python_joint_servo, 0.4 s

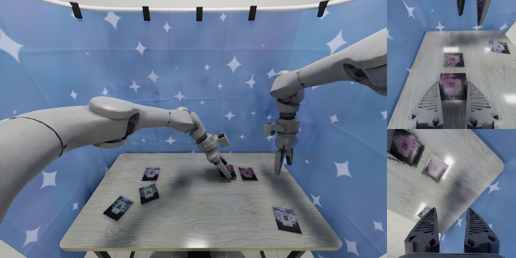R joints 44 -28 -149 -65 74 -67 53, 357 -396 114, -20 -14 -97, 56 -83 0, 97. L joints -14 9 111 -56 -59 21 -44, 425 -156 37, 0 -56 -83, -100 0 0, 84. Base. Camera -120 23 597, 87 -1 -50, -1 -100 0
right.servo_j([0.774, -0.495, -2.595, -1.129, 1.288, -1.168, 0.919])
right.gripper.move(0.097)
left.servo_j([-0.243, 0.156, 1.929, -0.970, -1.038, 0.360, -0.762])
left.gripper.move(0.084)
base.move(0.000, 0.000, 0.000)

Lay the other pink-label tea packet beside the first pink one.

right.gripper.move(0.098)
left.servo_j([-0.200, 0.106, 1.929, -0.890, -1.024, 0.336, -0.771])
left.gripper.move(0.082)
